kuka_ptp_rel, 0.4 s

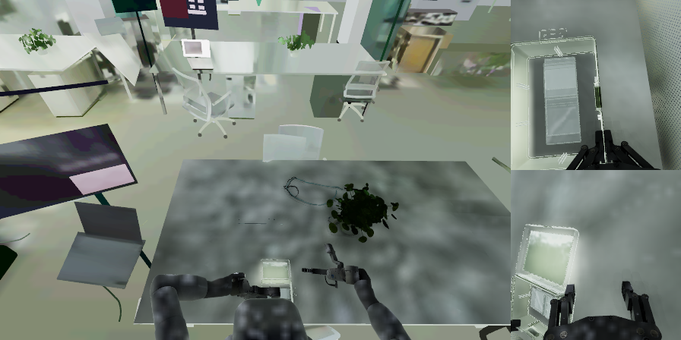R joints 20 51 -39 -72 74 44 21, 460 -266 72, 38 58 -72, 16 -81 -57, 59. L joints -69 27 117 -91 -54 22 -13, 313 -43 42, -2 -55 -84, -100 3 0, 2. Camera -62 54 1358, 70 -3 -71, -2 -100 2

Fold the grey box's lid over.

R: PTP_REL {A1 1.69, A2 -6.55, A3 -0.54, A4 0.28, A5 0.32, A6 0.58, A7 -6.69}
R: GRIP(59.7)
L: GRIP(0.0)
